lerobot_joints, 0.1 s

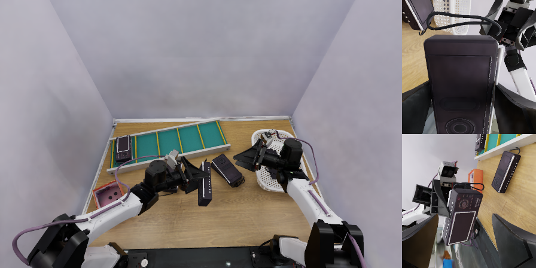R joints -7 73 42 12 -66 54, 309 -172 245, 49 86 -13, 21 -26 -94, 73. L joints -38 80 40 25 27 -79, 251 -27 206, 39 -88 -25, 4 -26 97, 76. Camera -66 -8 887, 62 -3 -78, -5 -100 -1
{"right_j1.pos": -7.1, "right_j2.pos": 73.2, "right_j3.pos": 42.3, "right_j4.pos": 12.0, "right_j5.pos": -65.8, "right_j6.pos": 54.2, "right_grip.pos": 84, "left_j1.pos": -37.9, "left_j2.pos": 80.4, "left_j3.pos": 39.9, "left_j4.pos": 24.5, "left_j5.pos": 27.1, "left_j6.pos": -78.9, "left_grip.pos": 88}

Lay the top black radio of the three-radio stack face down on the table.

{"right_j1.pos": -12.6, "right_j2.pos": 82.2, "right_j3.pos": 60.1, "right_j4.pos": -25.4, "right_j5.pos": -46.1, "right_j6.pos": 22.2, "right_grip.pos": 84, "left_j1.pos": -48.2, "left_j2.pos": 82.3, "left_j3.pos": 55.4, "left_j4.pos": -15.8, "left_j5.pos": 3.9, "left_j6.pos": -71.0, "left_grip.pos": 70}
